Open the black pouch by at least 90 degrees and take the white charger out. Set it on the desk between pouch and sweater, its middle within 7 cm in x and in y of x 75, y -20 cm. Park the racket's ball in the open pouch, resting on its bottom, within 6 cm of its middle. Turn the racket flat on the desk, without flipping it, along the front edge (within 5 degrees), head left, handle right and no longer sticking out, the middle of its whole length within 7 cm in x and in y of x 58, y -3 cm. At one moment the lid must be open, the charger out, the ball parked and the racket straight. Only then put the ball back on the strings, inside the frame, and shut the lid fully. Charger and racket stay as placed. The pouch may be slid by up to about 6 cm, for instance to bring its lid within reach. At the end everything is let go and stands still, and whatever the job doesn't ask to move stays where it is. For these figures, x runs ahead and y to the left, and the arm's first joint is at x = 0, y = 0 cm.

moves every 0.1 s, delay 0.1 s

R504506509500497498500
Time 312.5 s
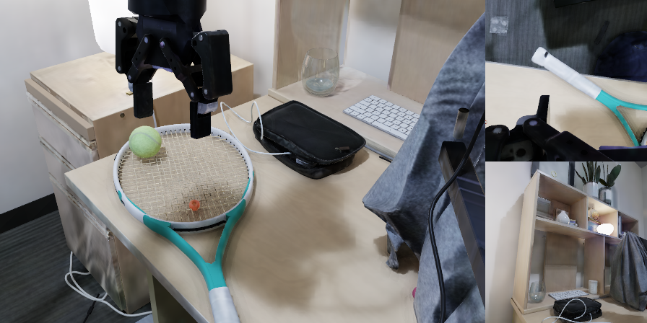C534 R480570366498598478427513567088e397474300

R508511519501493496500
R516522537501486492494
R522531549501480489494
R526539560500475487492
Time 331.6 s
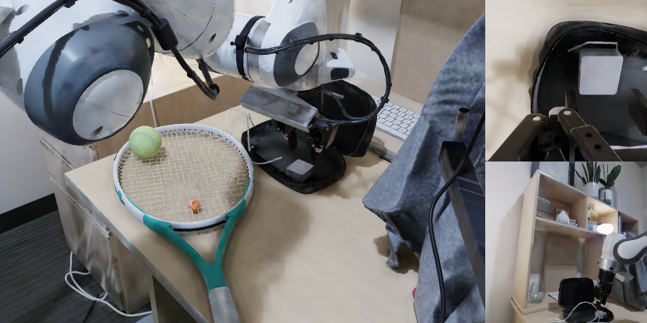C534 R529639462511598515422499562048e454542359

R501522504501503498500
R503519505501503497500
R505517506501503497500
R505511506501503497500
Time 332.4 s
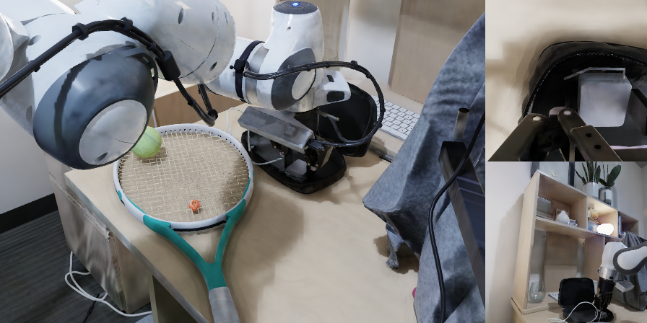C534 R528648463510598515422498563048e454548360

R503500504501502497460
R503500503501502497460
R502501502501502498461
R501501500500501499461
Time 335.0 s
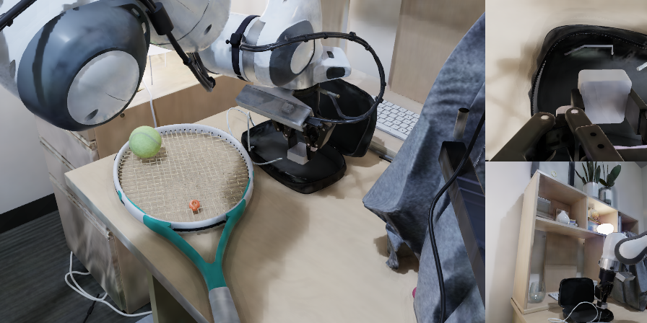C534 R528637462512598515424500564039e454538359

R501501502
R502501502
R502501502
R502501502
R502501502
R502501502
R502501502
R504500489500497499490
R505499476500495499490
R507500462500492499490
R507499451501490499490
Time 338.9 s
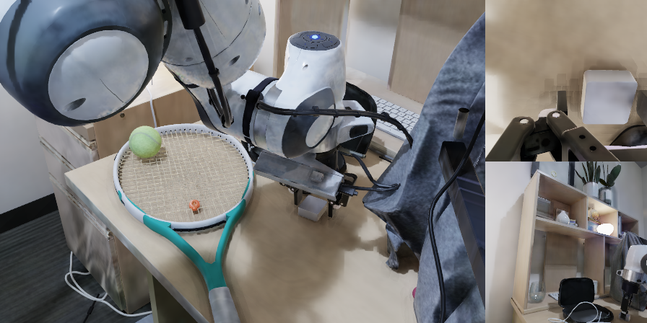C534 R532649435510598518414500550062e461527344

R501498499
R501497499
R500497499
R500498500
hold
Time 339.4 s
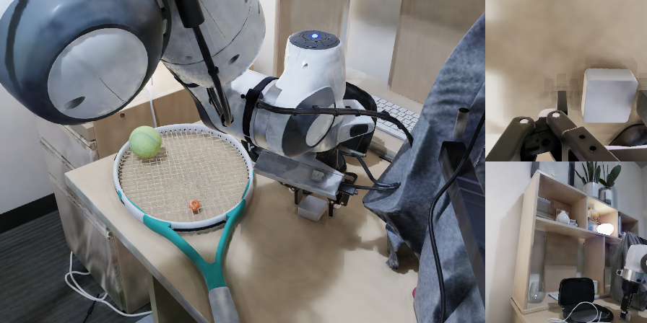C534 R533648434511598518414500550062e461527344

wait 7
R499488499
R499475499
R488457504500500501511
R475443508500500501511
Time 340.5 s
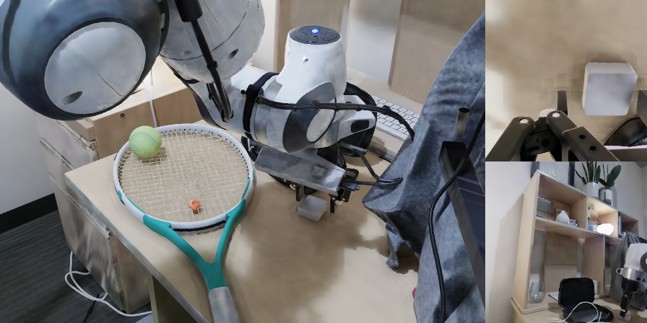C534 R533645435511598518414501550064e460525344

R449450518501500501511
R428462525
R412476529
R408484532502501501500
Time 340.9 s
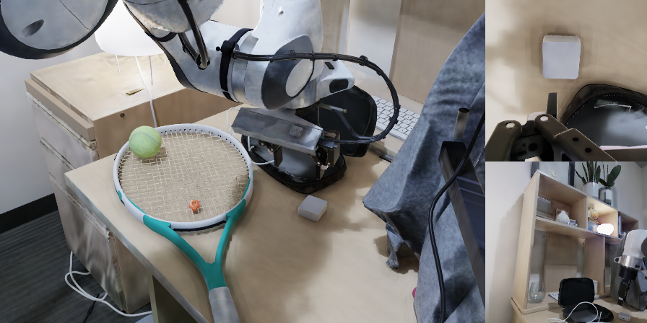C534 R518631443511598518413501549076e452513345

R411486532
R416486530503501499500
R420485529503501498507
R421483530503500497507
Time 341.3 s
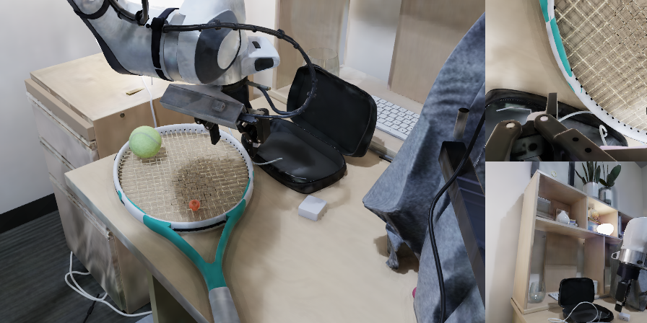C534 R490628454510598520413499549078e442506349

R421483532503500497507
R421483533503500497500
R425484533503500497500
R429485532503500497500
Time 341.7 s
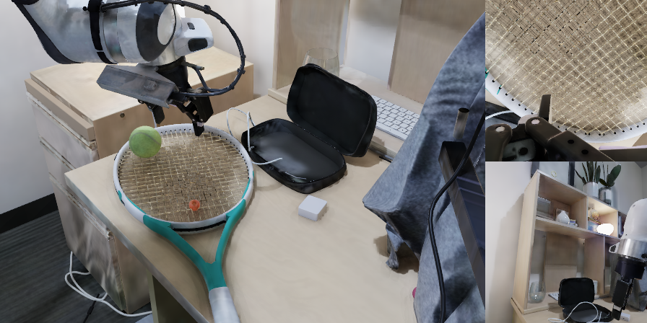C534 R464623464511597521413499549085e431501353

R444488526503500498500
R458491520502500498500
R479495511
R494498506
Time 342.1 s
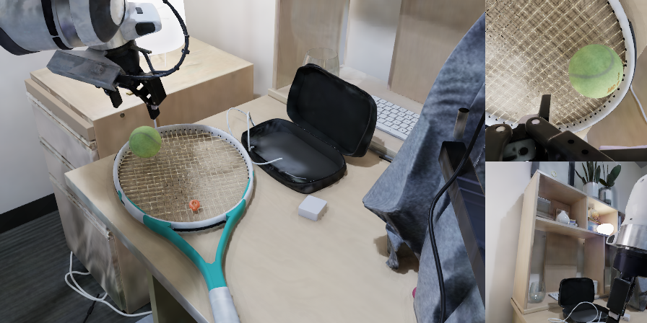C534 R448620471512597523412499548085e424500356

R502499502
R504499502
R502499502
R500499503
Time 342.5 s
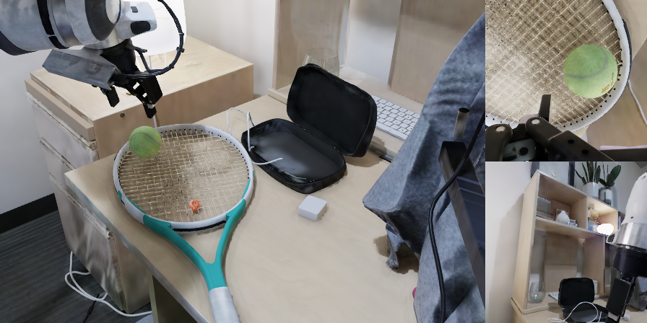C534 R448620471513596523413500549085e423499356

R500499503
R499499503
R499499503
R499499503
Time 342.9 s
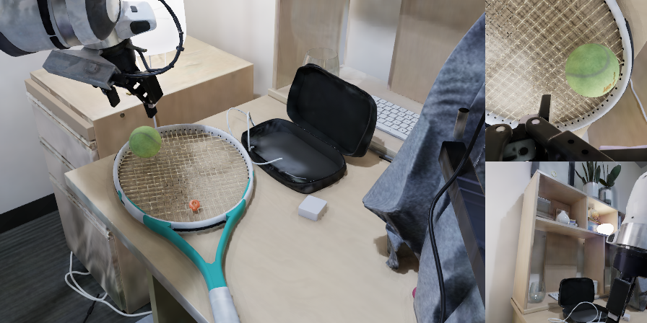C534 R448620471514596523413501549085e423499356

R499499503
R500500502
R500500502
hold
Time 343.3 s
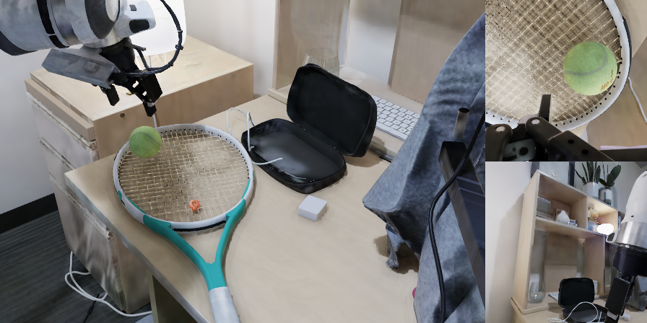C534 R447620472513596524413500549085e423500357

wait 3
R502514503
R503527505
R505541508
R506550512
R506543514
R505538515
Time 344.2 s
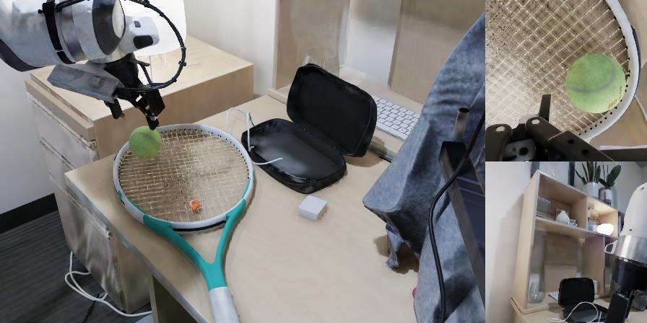C534 R448631472513597522413501549085e425505360

R505532516
R505528516
R505527515
R504520513
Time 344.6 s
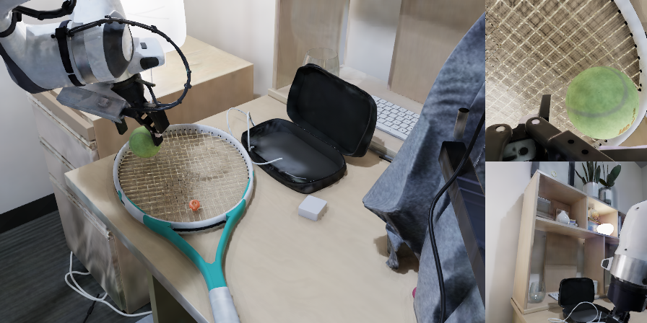C534 R449639474512597521413500549085e427511365

R504514510
R503507508503500499460
R503504507503500499460
R502502506502500499460
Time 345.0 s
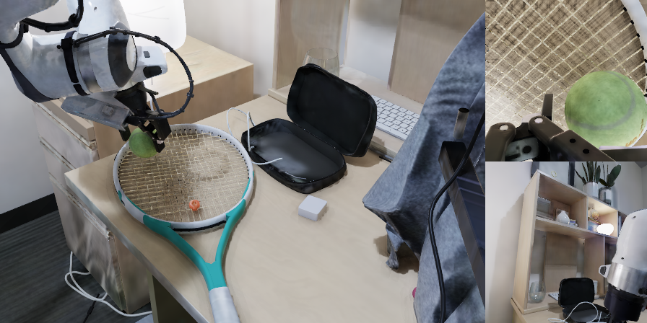C534 R450642476512597522413500549073e427514366

R502503505502500499460
R501503504501500499460
R500504503501500499460
R500504501500500500460
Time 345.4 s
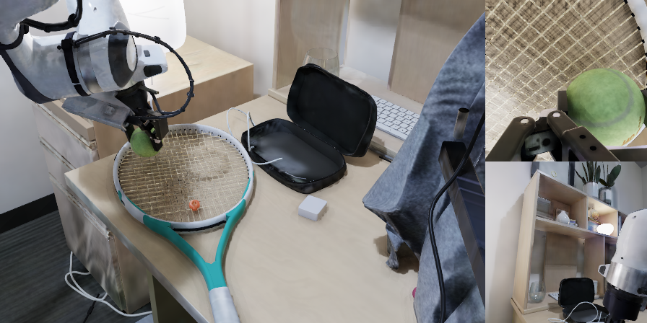C534 R450642477513596523413500549062e426514367

R500504500500500500460
R500503500
R500503499
R500503499
R500503499
R499489498
R498474496
R498462495
R497450493
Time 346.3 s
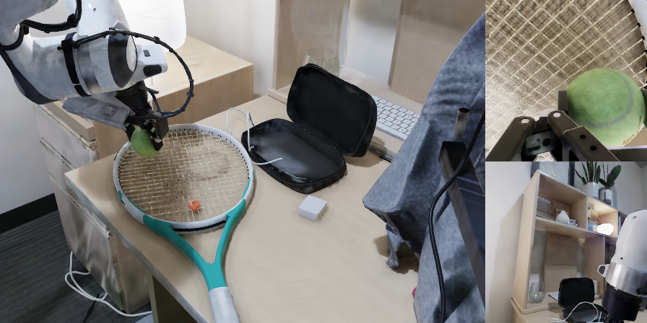C534 R450641478514596524413500549061e426514367

R497454491
R496463488
R495475485497500502490
R494483484497500502490
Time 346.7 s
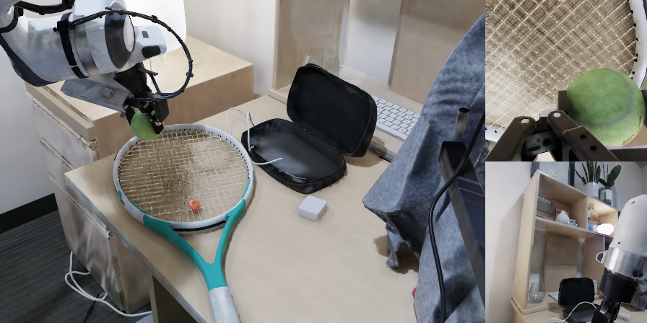C534 R451633480515595526413500549061e425511365

R494486484497499502490
R495486485497499502490
R496485488
R498485491
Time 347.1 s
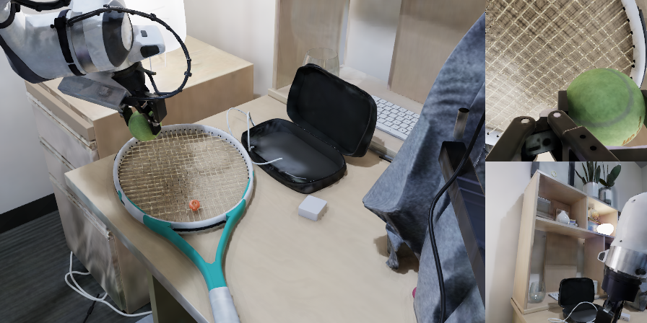C534 R450632477513596524413500549061e425509363

R499489495
R499495498
hold
R500504502
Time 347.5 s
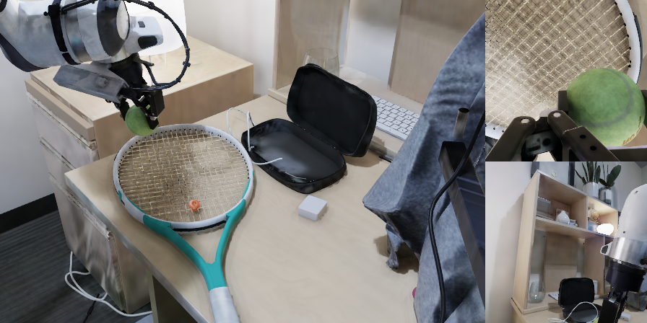C534 R449628475513596523413500549061e425506361

R501504503
R502503504
R502503504
R502503504
R501503505
R501502505
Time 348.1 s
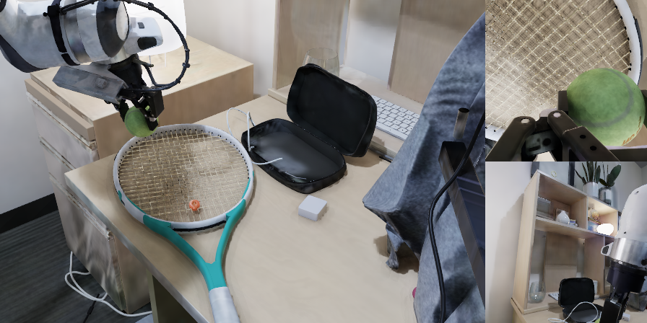C534 R449628474513597523413500549061e425506361

R501502505
R502501505
R501500505
R501500504
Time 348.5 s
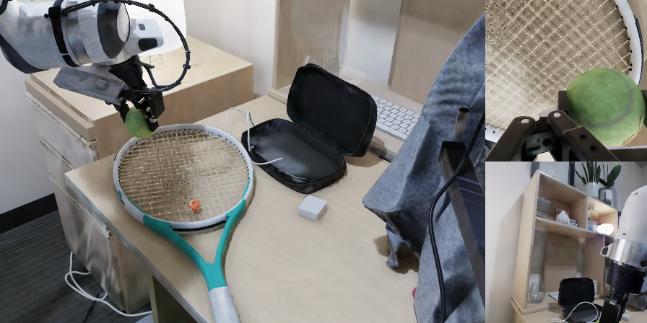C534 R449629475513597523413500549061e425506362

R500500502
hold
hold
hold
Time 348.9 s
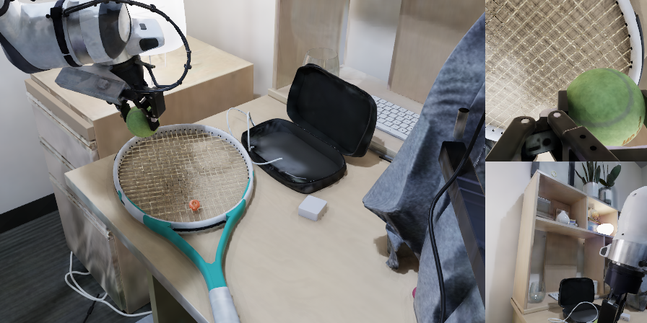C534 R450629476513596523413500549061e425507362

R514498499501501499490
R528497497
R542496495502501499490
R549496494503501499490
R552497494503501499490
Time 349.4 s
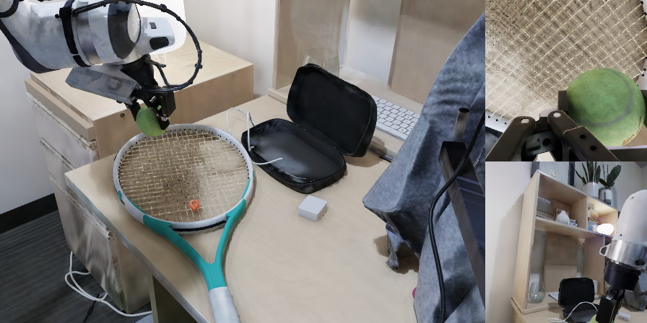C534 R459628475514596525413500549061e428507361

R539498495
R536499497502501500490
R536499498502501500490
R541498498502501500490
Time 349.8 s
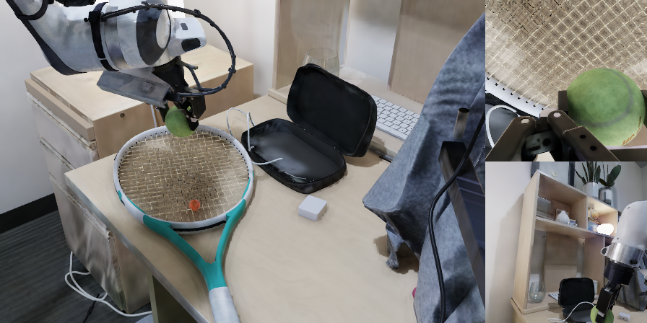C534 R472627473516595526414500550061e432508359

R535499498
R537500498502501500490
R539502498503501500490
R542502499503501500490
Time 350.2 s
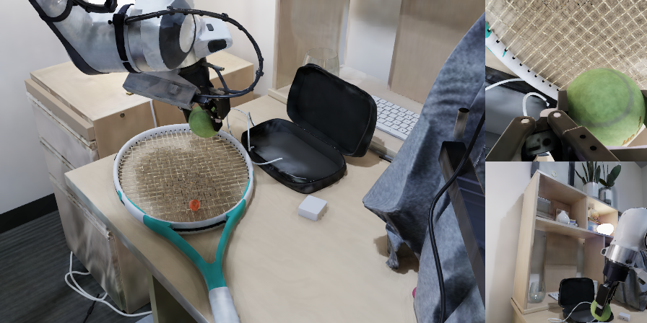C534 R482627472517595527414501551061e436510358

R535503499
R536504499503501500490
R537506500
R542507500503501500490
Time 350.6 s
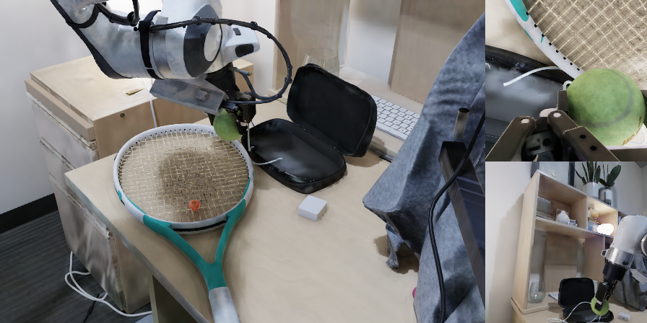C534 R496628470519594529415501552061e441513357

R534506501
R536507501503500500490
R538508502503500500490
R543509501503500500490
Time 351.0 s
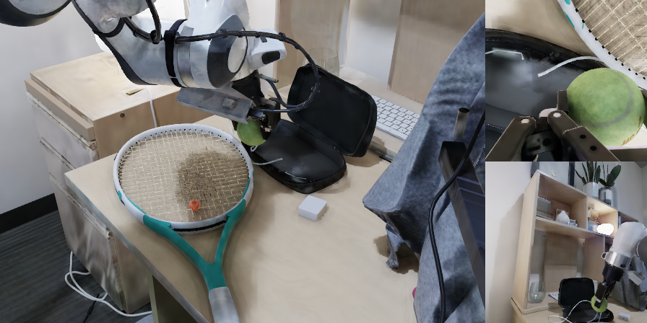C534 R506629469520593530415501553061e445517357

R536508502503501500490
R537511502503501500490
R535512504503501500490
R533512505
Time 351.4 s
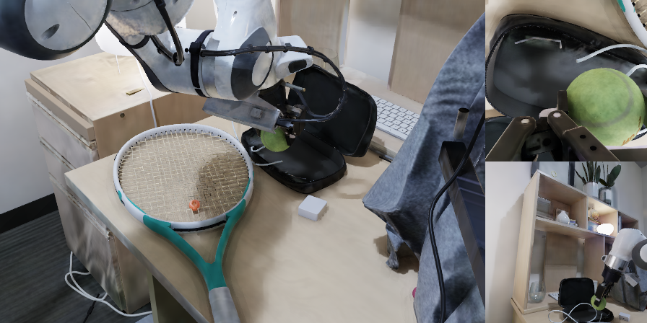C534 R517632467522592532415502553061e449523356

R527516507
R520518509
R513518510
R508514509
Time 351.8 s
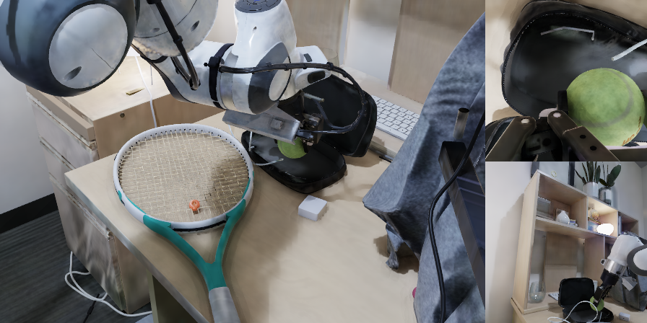C534 R525636468523591534415501553061e452530357

R505512508
R504509507
R503508506
R502508506
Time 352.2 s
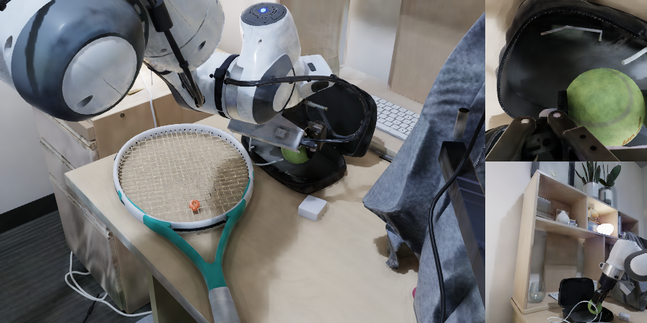C534 R527640470523591535415501553061e453536358

R502509506
R502509505
R501507504
R501504503499500501527
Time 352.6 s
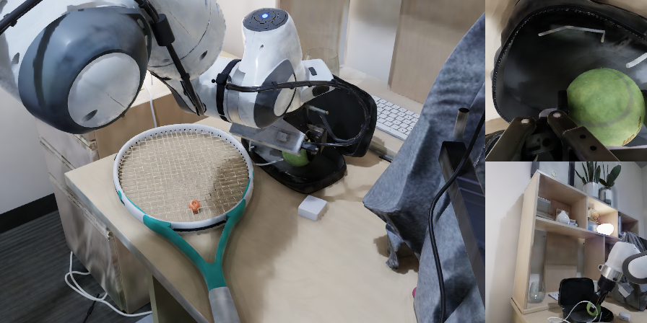C534 R528643471522591535415500553061e454539359

R500502502499500502527
R499502501499500502527
R499502500499500502520
R499502500499500502512
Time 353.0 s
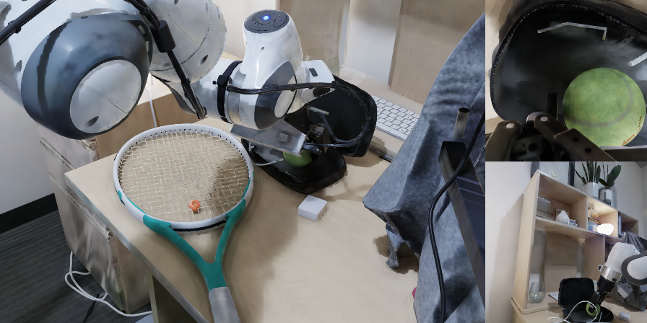C534 R528643472522591535415500553085e454541359

hold
hold
hold
hold
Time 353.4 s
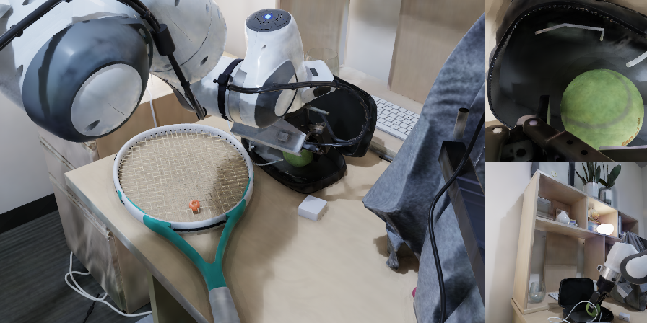C534 R528644472521592534415500553088e454541360

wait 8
R497489495
R495479491
R489461480499499500500
R482445469
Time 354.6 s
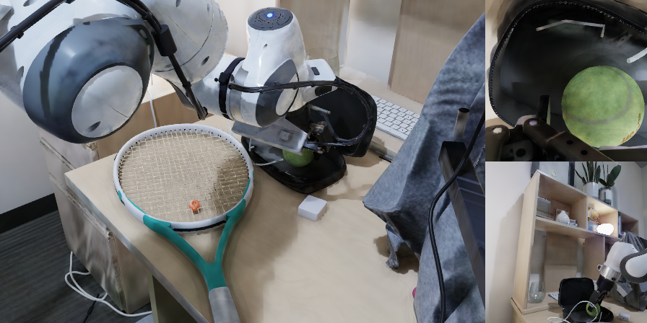C534 R528641472521591535415499553088e454537358

R471447447494492500495
R462456427491486501495
R455473409488480501493
R451487398485477502500
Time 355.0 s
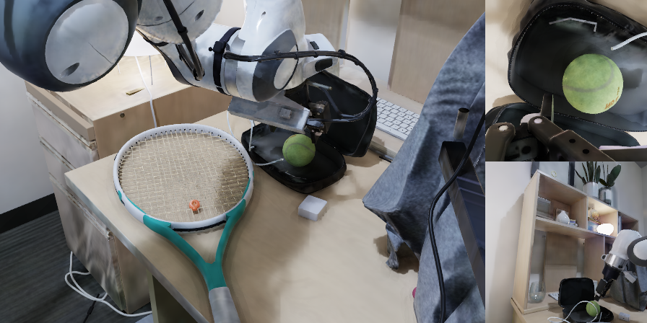C534 R523628461517593533410501543082e454522350

R448494394484476502492
R447496395484475502495
R447495397484475501492
R448493398484475501500
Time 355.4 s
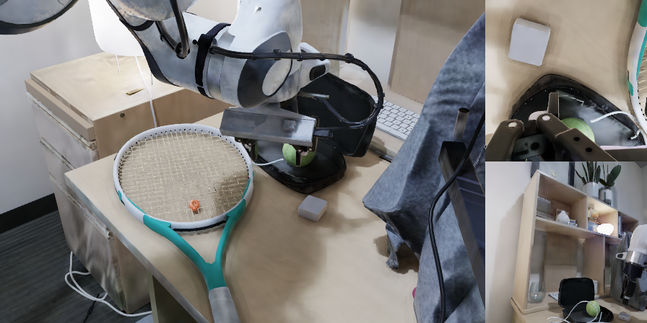C534 R513628439508597525403502522074e453508337

R449492399484475500493
R450492400485475500500
R453492404486476500493
R456492408486478500500
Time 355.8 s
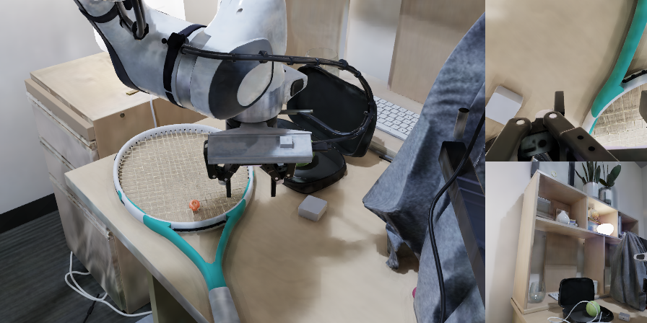C534 R500628411500599511400501492065e446495326

R464492422488483499495
R470491436490487499500
R479492456494492498500
R486492471496496498500
